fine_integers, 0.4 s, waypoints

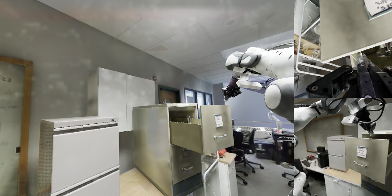R 298 -468 778, 57 -30 -77, 61 78 15, 1. Camera 53 510 729, 74 -67 10, -67 -74 -3
29807,-46802,77760,8544,22929,-1137,128

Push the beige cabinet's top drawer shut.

27160,-47547,70937,8481,22873,-327,1
